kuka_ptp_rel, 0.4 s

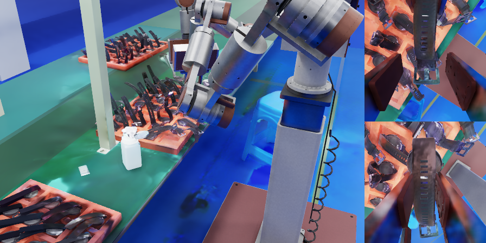R joints 145 -106 -108 -67 17 126 93, 435 -54 173, -11 9 -99, -87 -49 5, 19. L joints -120 -104 158 -104 -20 111 -24, 401 4 185, 16 -22 -96, -83 -56 -1, 44. Camera -66 1113 701, 36 -79 -49, -91 -42 0

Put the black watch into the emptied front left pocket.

R: PTP_REL {A1 0.03, A2 0.04, A3 -0.08, A4 0.01, A5 0.13, A6 -0.03, A7 0.18}
R: GRIP(7.0)
L: PTP_REL {A1 1.70, A2 -0.78, A3 -0.62, A4 1.13, A5 2.20, A6 -0.39, A7 2.08}
L: GRIP(10.0)
